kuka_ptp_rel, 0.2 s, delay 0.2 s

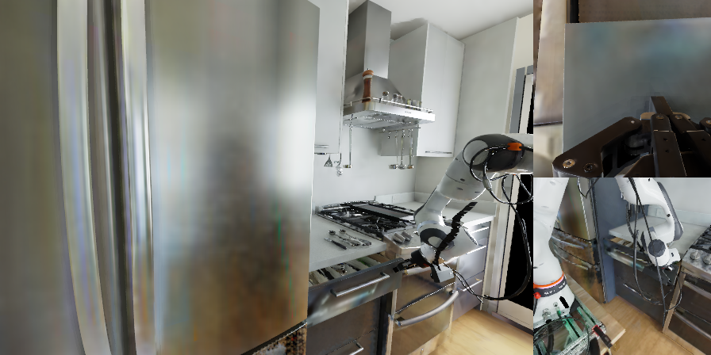R joints -28 31 5 -122 111 153 -135, 579 -205 -79, 66 19 -73, -14 98 14, 0. Camera -52 720 450, 93 -35 -9, -35 -94 2

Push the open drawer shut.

PTP_REL {A1 1.38, A2 1.76, A3 -0.23, A4 2.89, A5 2.69, A6 0.65, A7 -1.57}
